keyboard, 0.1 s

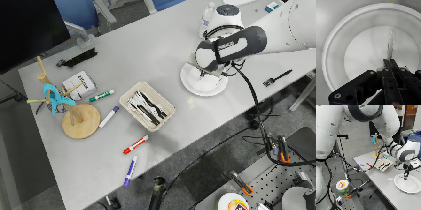R 204 766 545, -2 100 2, -85 -3 52, 7. Camera 827, 0 89 45, 100 0 0

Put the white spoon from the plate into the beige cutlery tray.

> x7
